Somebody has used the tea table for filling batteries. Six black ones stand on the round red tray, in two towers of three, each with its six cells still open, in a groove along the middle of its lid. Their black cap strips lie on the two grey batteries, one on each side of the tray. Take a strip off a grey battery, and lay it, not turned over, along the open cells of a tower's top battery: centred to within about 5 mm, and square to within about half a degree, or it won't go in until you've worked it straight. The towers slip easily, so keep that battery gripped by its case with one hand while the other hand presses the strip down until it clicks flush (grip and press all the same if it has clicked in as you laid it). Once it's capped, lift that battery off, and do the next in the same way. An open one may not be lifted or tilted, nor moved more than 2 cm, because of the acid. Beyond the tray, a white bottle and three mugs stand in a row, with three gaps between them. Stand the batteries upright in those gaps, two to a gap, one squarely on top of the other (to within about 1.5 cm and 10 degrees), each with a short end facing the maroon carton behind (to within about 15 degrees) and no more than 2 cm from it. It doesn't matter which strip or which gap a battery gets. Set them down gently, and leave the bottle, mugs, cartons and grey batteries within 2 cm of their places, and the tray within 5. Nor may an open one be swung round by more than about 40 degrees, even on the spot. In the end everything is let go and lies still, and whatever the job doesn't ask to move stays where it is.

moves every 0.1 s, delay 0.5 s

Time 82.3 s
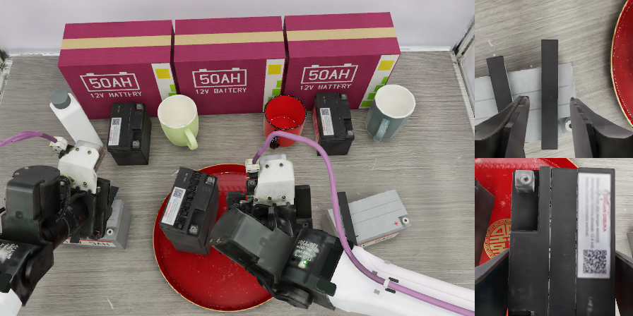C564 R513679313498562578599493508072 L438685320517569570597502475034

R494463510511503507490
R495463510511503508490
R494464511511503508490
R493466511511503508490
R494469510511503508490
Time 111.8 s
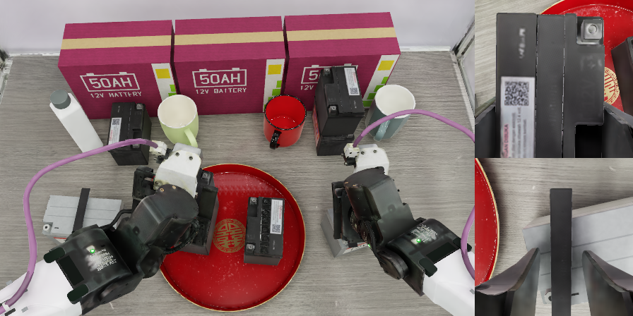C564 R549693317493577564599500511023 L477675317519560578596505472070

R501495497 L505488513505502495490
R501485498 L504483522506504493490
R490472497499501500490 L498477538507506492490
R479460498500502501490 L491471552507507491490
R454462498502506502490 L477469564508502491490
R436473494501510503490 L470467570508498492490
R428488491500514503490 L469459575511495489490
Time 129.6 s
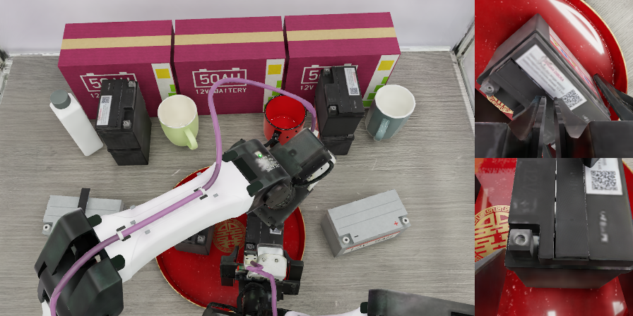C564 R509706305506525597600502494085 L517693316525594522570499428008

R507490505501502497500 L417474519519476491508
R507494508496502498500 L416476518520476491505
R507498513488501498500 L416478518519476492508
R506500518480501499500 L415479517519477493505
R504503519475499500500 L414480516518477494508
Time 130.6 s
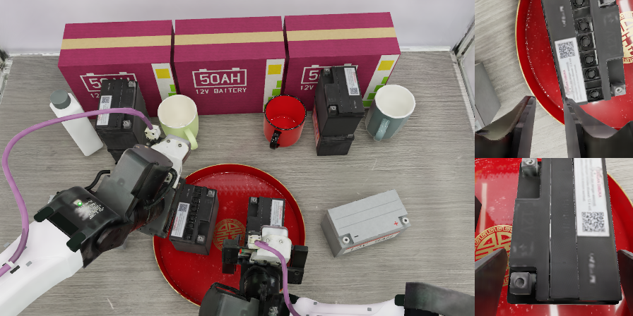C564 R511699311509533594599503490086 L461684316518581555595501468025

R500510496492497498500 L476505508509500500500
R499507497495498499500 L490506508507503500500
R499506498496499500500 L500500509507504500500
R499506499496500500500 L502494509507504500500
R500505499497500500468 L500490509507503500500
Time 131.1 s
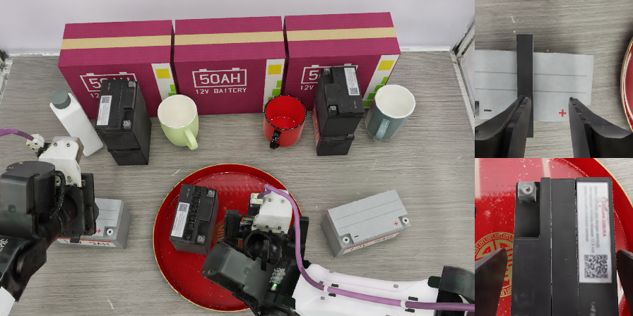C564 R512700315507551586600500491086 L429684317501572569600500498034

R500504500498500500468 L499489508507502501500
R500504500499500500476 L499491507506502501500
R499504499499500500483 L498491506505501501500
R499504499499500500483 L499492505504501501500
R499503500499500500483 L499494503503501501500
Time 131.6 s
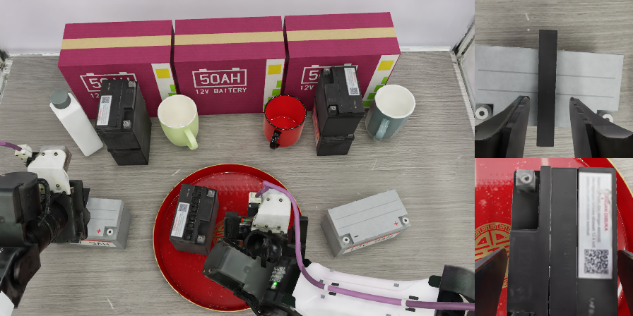C564 R512701314506554584600499493078 L427688318503571570600499497034

R499503500 L500495502
R499503500 L500497501
R497495503502501502490
R495487506504502504490
R494479508506502505490
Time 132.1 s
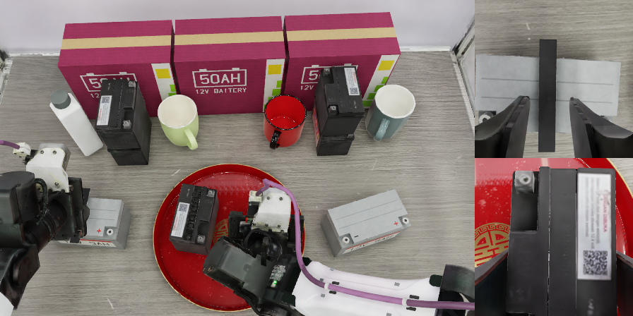C564 R512701314506554584600499493072 L427686319503568573600500496034

R493470510508503506490
R494466509507502505490
R495463508507502504490
R496462506506501503490
R497461504506501502490
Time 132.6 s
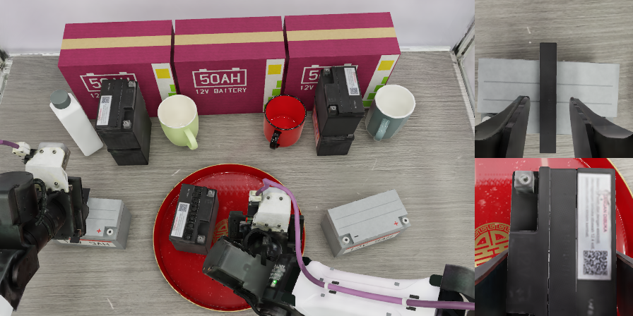C564 R512701314507555583600499493072 L427685319503568574600500495034

R498463504506501502490
R499465503506500501490
R499466505508501502490
R499465507509501502490
R499465508510501503490
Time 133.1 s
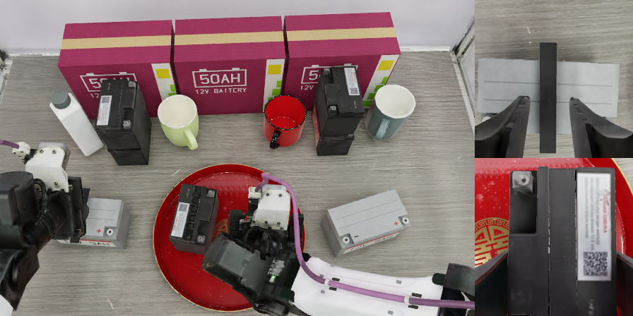C564 R512701313507560580600497493071 L427685319503568574600500495034

R498465508510501503490
R498466508510501503490
R498465508510501503490
R499466509511501503490
R498467511511502503490
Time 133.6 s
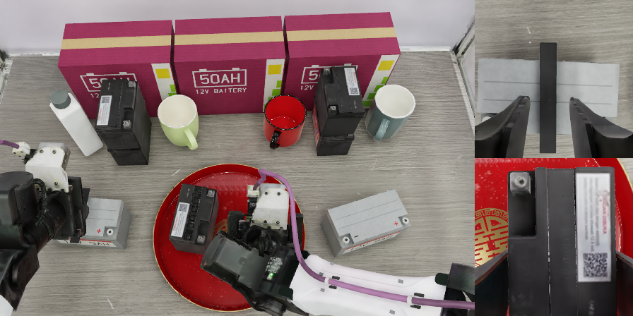C564 R512701312508562578600496494071 L427685319503568574600500495034

R496468514512503505490
R493470515513503506490
R492474516513504507490
R493479515512504505490
R495485514511504504490
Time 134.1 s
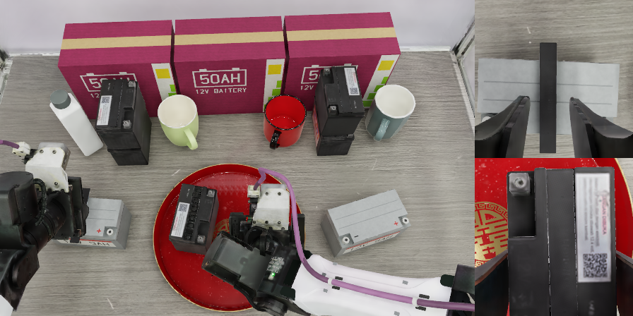C564 R514700310508564576600492496071 L427685319503568574600500495034

R498489512509504502490
R501492509508504500490
R503494507506503499490
R503496505504503499490
R502498504503502499490
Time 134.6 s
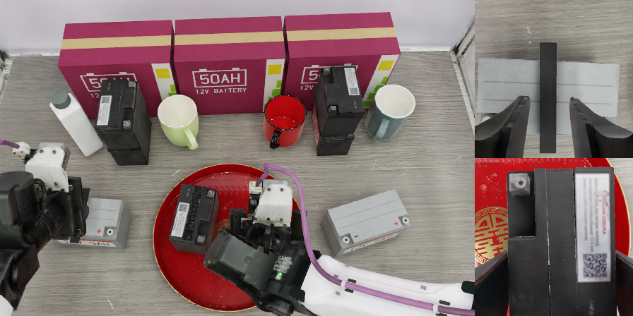C564 R512695311505562579600498496071 L427686319503568574600500495034

R502499503503502499490
R503499503502502499490
R503499503502502499490
R503499503502502499490
R503499503502502498490
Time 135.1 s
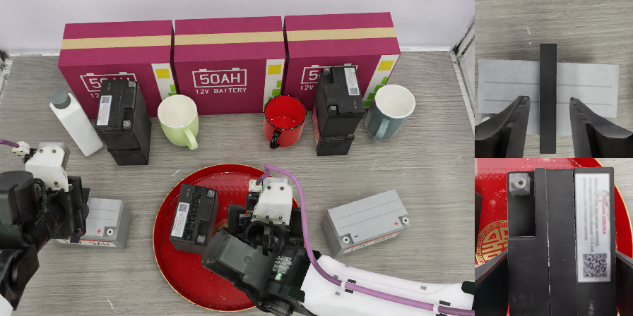C564 R512693313505558581600499494071 L427685320503567574600500495034

R503499503502502498490
R503499503502502498490
R504500502502502498490
R505501502502502498490
R505501501502501497490
R505501501502501497490
R501493501501499498490
R496484501499496498490
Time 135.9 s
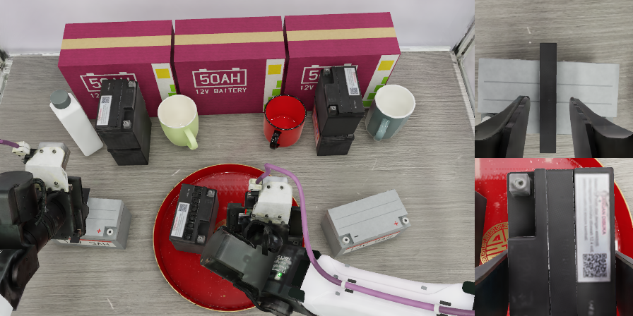C564 R511693313505557582600501494071 L427685319503568574600500495034

R483471512498491502490
R471459523496485505490
R473463538493484503490
R481471550490485499490
R484480561491486497490
R482487564491486497490
R467477571497484505490
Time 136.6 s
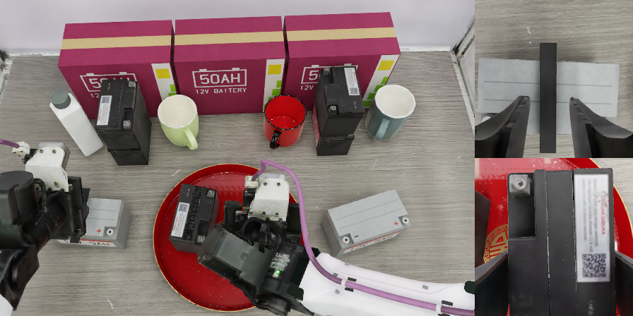C564 R508688315502557582600499498071 L427685319503568574600500495034

R451461579504483515490
R447454582509485521490
R449450583513489524490
R459468568513491522490
R468488553511492519490
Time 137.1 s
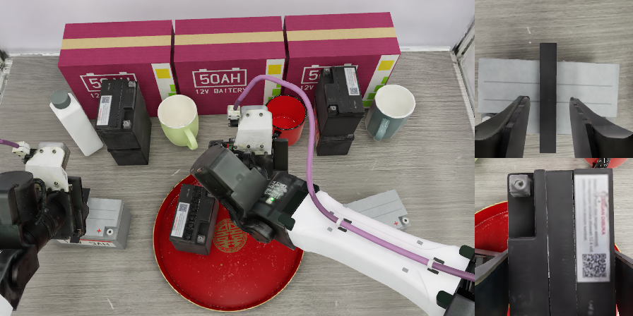C564 R504679343502562578600495502071 L427685319503568574600500495034

R479513528505491513490
R484530511499490509490
R489527504499492507490
R493520503500494506490
R489502506503494508490
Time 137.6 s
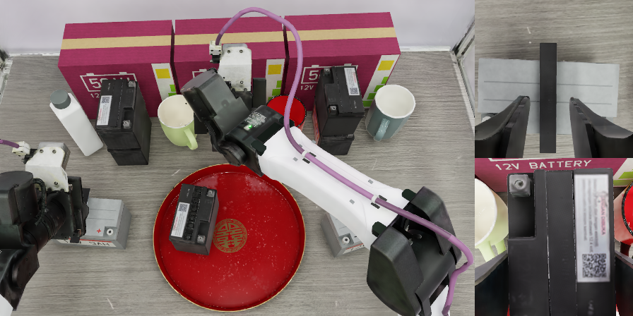C564 R495677367497557582600504501071 L427685319503568574600500495034

R485486510506494511490
R484480511506493512490
R484480510506493512490
R485481509506493511490
R485481508505493511490
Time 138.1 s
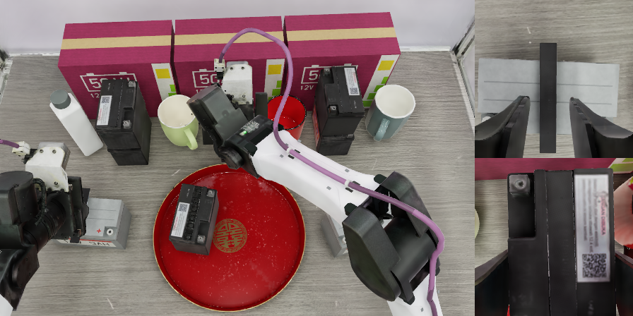C564 R499695367504563577600495499071 L427685319503568574600500495034

R485480507504493511490
R485480505504494510490
R486480503503495509490
R486478502504496508490
R486477502504497508490
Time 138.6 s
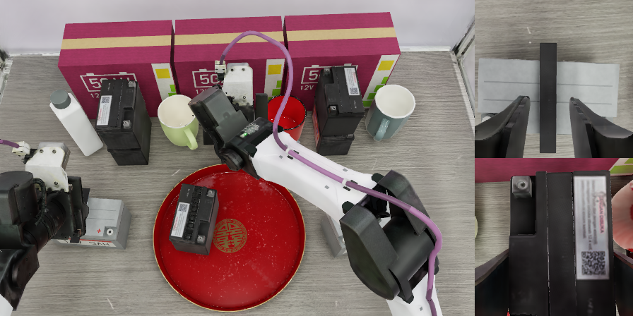C564 R499695368502561579600497500071 L427685319503568574600500495034

R488477502505497507490
R490479502504498506490
R492484503504500504490
R495491504504501503490
R497499505502501501490
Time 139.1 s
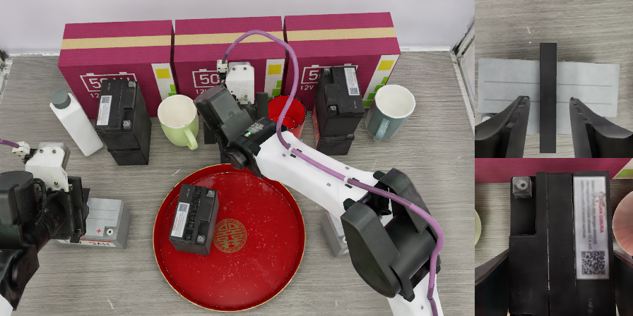C564 R498696369497562578600500503071 L427685319503568574600500495034

R498502506
R498501506
R498501505
R497501505
R498501505
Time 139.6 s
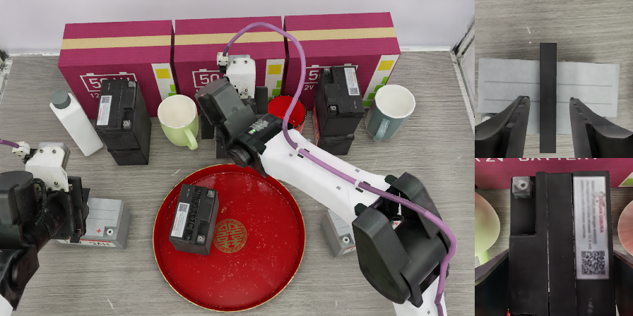C564 R496690368493561579600505506071 L427685319503568574600500495034

R498501505
R498501505
R498501505
R498501505
R498504511504502501490
R498507517506502502490
R499513520506502501490
R499519522505502500490
R499516518504501500490
R501509514504501500490
R502501512504501501490
R501494512505501502490
R501497512505501501490
R501501512504501501490
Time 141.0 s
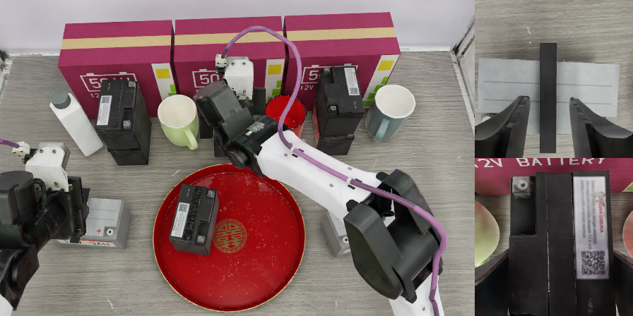C564 R495695371494560580600504505071 L427685319503568574600500495034

R501506511503501500490
R500510511
R500513510502501499490 L500508501497499499500
R499513509 L500516501494499499500
R500513507501500499490 L499520501491499499500
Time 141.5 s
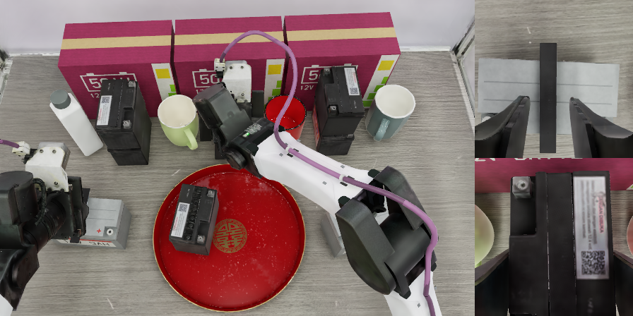C564 R496697371494560580600503505071 L427685319503568574600500495034

R502512505500500498490 L499520501491499499500
R503517503498500497490 L500516502493499499500
R505522501496500496490 L501513502494500499500
R506524499496500496490 L501507502497500499500
R507526497495500495490 L501504502
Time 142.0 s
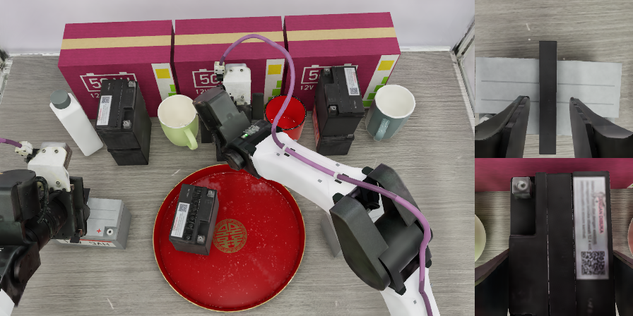C564 R496700372496561580600502504071 L427689319503572570600500496034

R507526496494500495490 L501504499
R507526496495500495490 L501504499
R507525495494500495514 L501504499499500499466
R508525494494499495512 L501504499499500499466
R508526493494499495511 L501504499499500499478
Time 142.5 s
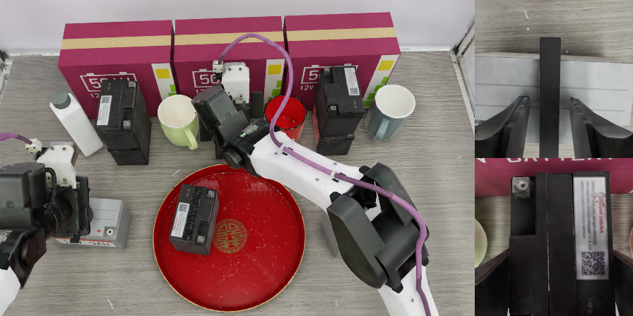C564 R495700373496560580600501504071 L426693320503577564600500496034

R512551479485496491500 L501504499499500499486
R517577468477495486500 L501504498499500499486
R518584466475495484500 L501504498499500500486
R517569466476495485500 L501494497
R515548467479495486500 L501484497
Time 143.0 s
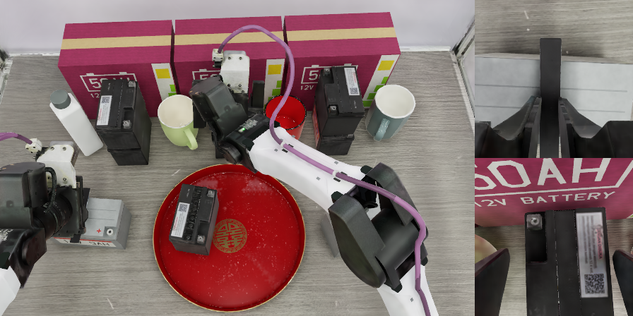C564 R492687381495546589599510500082 L426693320503576564600500496015

R515518467481497488500 L512471497
R515501464482497489500 L522459498500502499490
R518483459482498489500 L547461499502503499490
R518463459486498492500 L565471496502504499490
R527447458491499496500 L579484493501503499490
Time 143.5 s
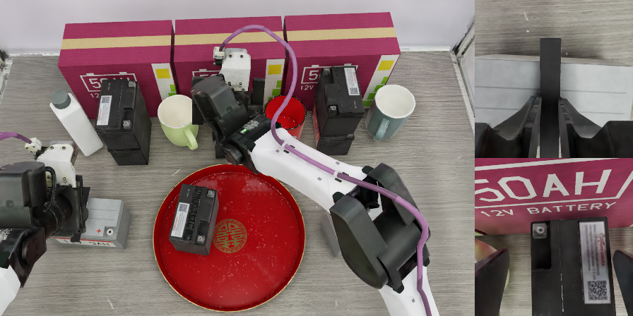C564 R493692379495549587600507502082 L426692320503577564600499497015

R538443455494499499500 L581490495501501499490
R559456445494500499500 L576490500503497499490
R574475438492500497500 L574488503505496499490
R584489437491500496500 L559493506507495498490
R583491440492499496500 L547498508508495498490
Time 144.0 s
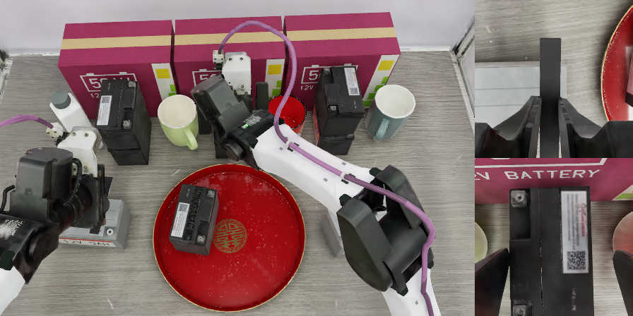C564 R498689372498560580600499503082 L447683320513576564599496485015

R578489441493498497500 L525504509508494498490
R575487441493497498500 L513505511508494498490
R573489441493496498500 L505499510508495498490
R574495438491495497500 L502498506506497499490
R565503440489495496500 L500499503504498501490
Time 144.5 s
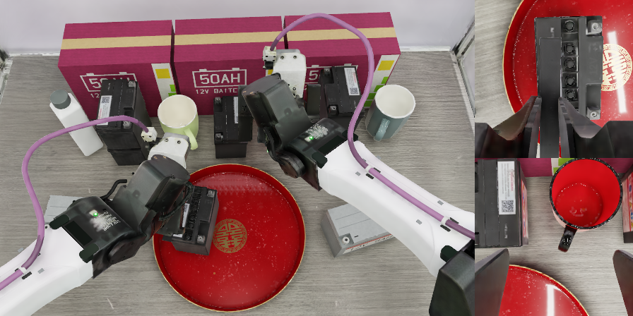C564 R523673355499560580600501501082 L476686317517578561598496479015

R555508444487494495500 L499499502504499501490
R536515454486493496500 L498499501503499502490
R523521461485493496500 L498499501503499502490
R509525470485493497500 L498499500503499502490
R501525475485494498500
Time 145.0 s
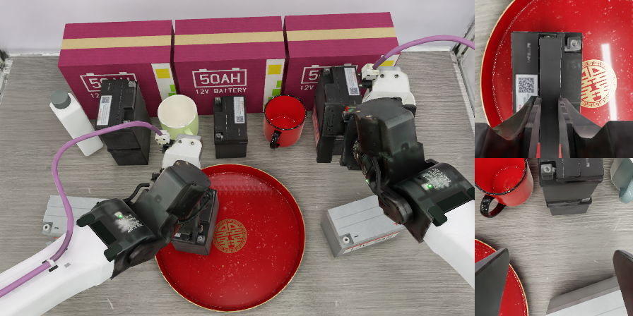C564 R554661339500555583600504498082 L479687320516575565598493483015

R498523479487495499500
R499521481488497499500 L499498500
R500520482489498499500 L500497500
R500520482489498499500 L500498500
R500518483490498499500 L500498500
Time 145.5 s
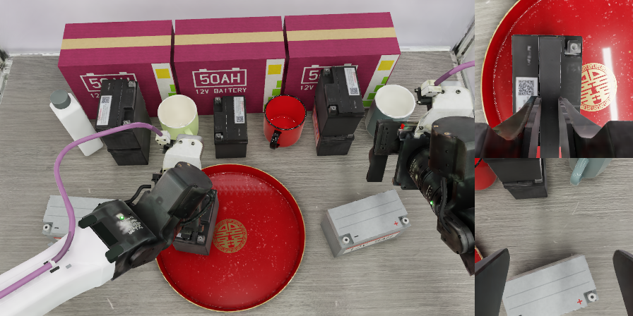C564 R565659332499557582600501500082 L479687320514573566599495484015

R501515486491499499500 L501498500
R501510490494499499500
R501505494496500499500
R501502497
hold
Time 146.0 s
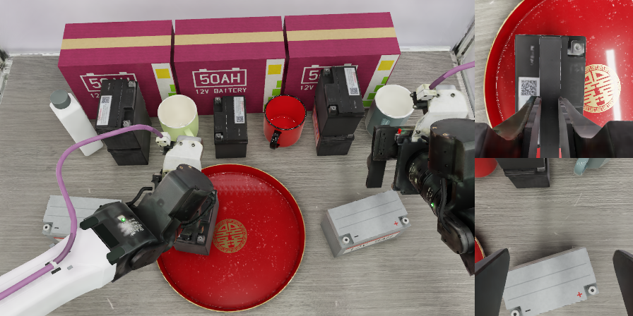C564 R565662330497561579600501503082 L479687320513573567599496484015

R500498501
R500497502
R500497502
R499497502
R499497502
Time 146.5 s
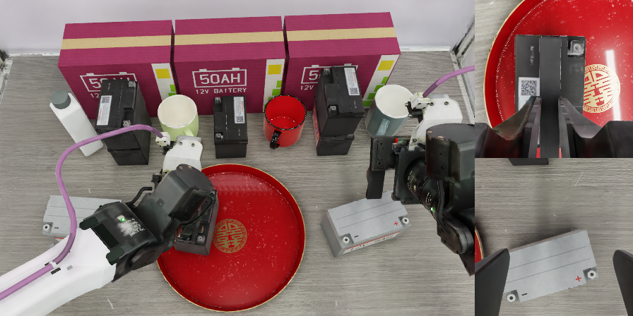C564 R565665327497566575600500504082 L479687320514573567599496484015

R499497502
R499497502
R499497502
R499498502 L502501502
R500497502 L503501504500502500490
R500497502 L503501504
R500497502 L503502503
R500498502 L503506502499502502490
R500498502 L502511502498502503490
R500498502 L501516502496501505490
R500498502 L501520502495501506490
R500498502 L501522502495501506490
R500498501 L501519502496501505490
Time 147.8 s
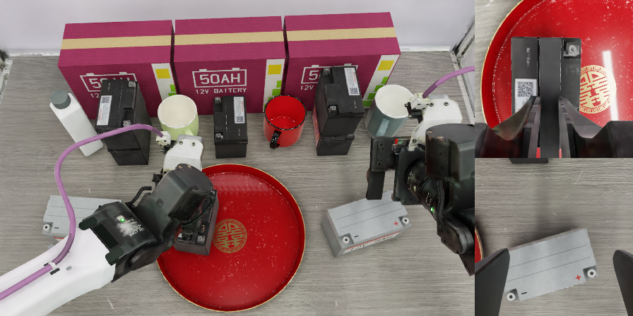C564 R565665326497566575600500504082 L479687321515572567598495484015

L501512502497501504490
L502509502498501503490
L502508501497502502490
L502507501497502502490
L502506500497502501490
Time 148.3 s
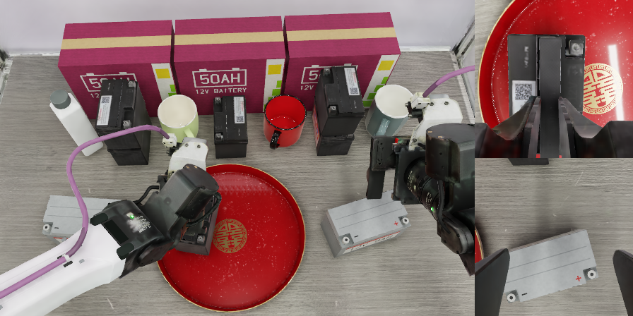C564 R565664327497566575600500504082 L479691321512575565599498484015

L503506500498502501490
L503504500498501501518
L502504500498501500518
L502502500498501500517
hold
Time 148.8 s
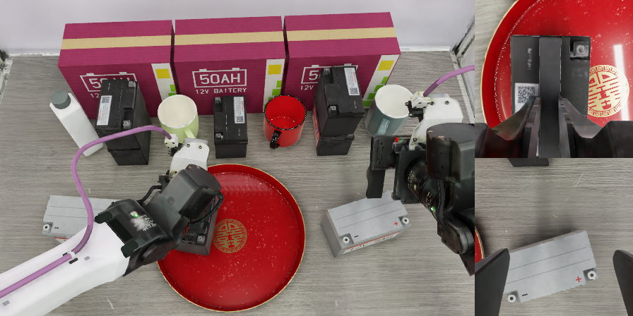C564 R565664327497565576600500504082 L479693321511576564599500483015

L498501500
L498501500
L497501500
L497492500502499499500
L497483500504499496500
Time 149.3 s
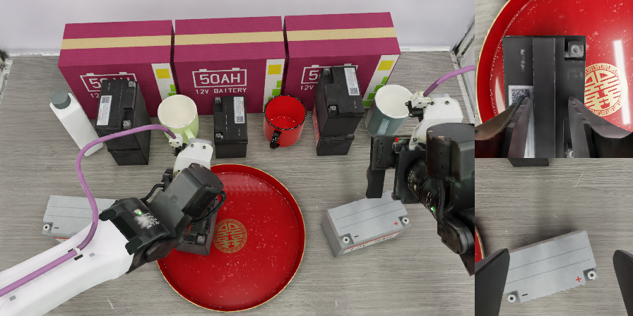C564 R565664327497565576600500504082 L480693321512577563598500482032

L497484498504499496540
L497485496504500496540
L496488496504500497540
L495493494502500499516
L495496493502500500512
L494498491
L494498490
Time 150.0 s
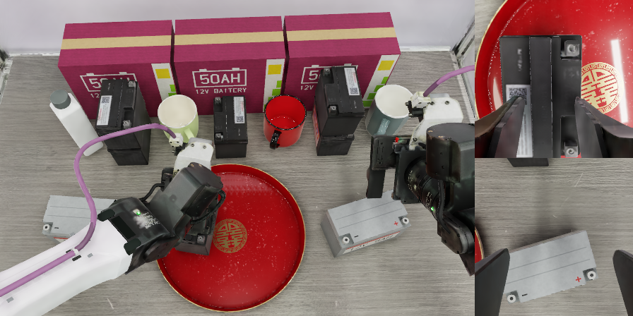C564 R565664327497565576600500504082 L481691321514575564598497481072

L493498490
R491502500499499500500 L494506491500500502500
R483503500498498500500 L495515492498500504500
R464507499495495499487 L495526492496500507500
R448511498491493499487 L495535492495500509500
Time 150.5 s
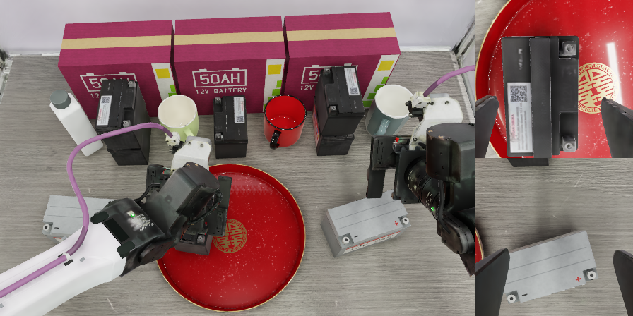C564 R565664327497565576600500504082 L480690320515575564598497481086

R437516496488492498480 L495534491500500508500
R435519494486493497489 L495526490507500504500
R437521492485495496483 L496513492517499499500
R438520491485495496490 L498503496525498494500
R439520491485495496483 L500492500531497490500
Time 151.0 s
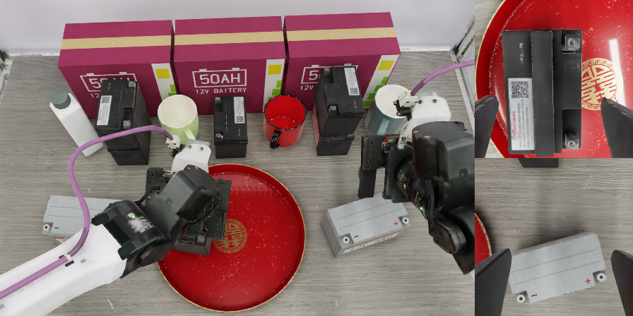C564 R556664328493566575600499510070 L480695319513578561598500480086

R439520490485495496489 L502485504535496487500
R439520489485494495482 L503482506536495486500
R438521488485493494489 L502482507535494487500
R439522487485493494482 L501481507533494487500
R439522486484492494489 L501479507532494487500
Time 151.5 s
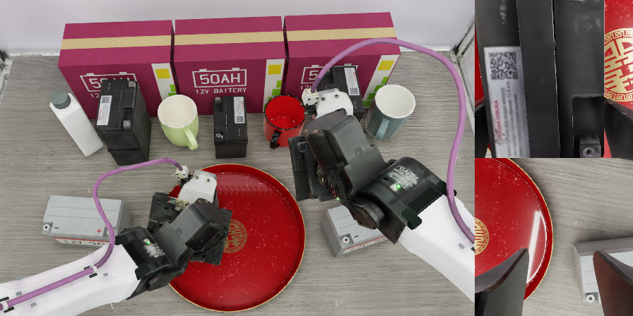C564 R526669327485577562597499524048 L477707312511574567597507477086

R441524484483492494483 L500481506527494488500
R442525483482491494490 L498482505524494490500
R455530481483492494490 L499479506518495491500
R466533480484493493500 L498479505513495492500
R487534479487495493500 L497481504509496493500
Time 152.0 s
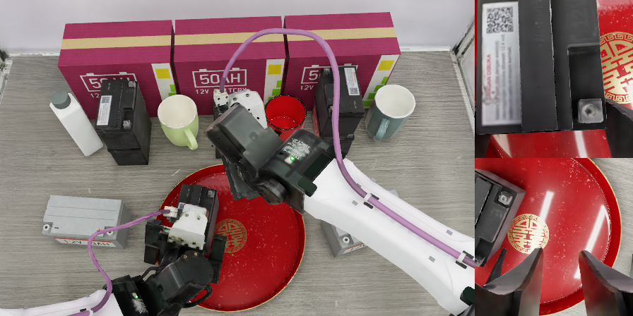C564 R498674327481584551594500535021 L478708311517547586597505478086

R498529482490497494500 L495487502506496496500
R506521484492498495500 L493491500505497498500
R507515487494499496500 L493493499504497498500
R505511488495499497500 L494494499503498499468
R505511489495499497500 L496495499502498499468
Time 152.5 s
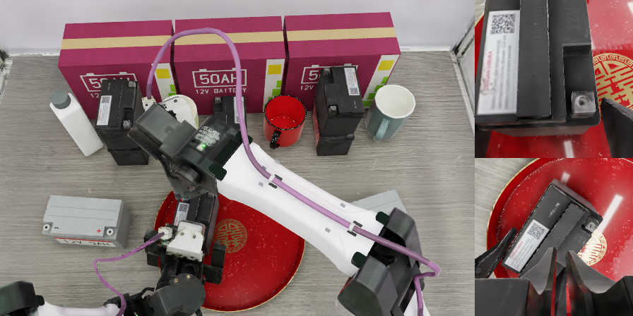C564 R476682325479590538590503543007 L479705312518531593598502480086

R505510489495499497500 L499495500501499499476
R505510489495499497500 L501496500501500498484
R504508490496499497500 L501496500501500498484
R504506492497500498500 L501496500501500498484
R503503494 L501502501
